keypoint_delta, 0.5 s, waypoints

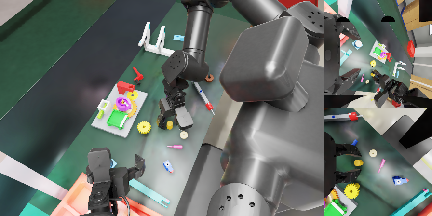R 33 862 447, 0 100 0, -94 0 -34, 52. L -139 695 239, -8 71 70, 99 0 12, 108. Camera 886, 0 85 52, 100 0 0

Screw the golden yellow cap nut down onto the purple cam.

R500501500452500482549500517 L500500500496500499505500501
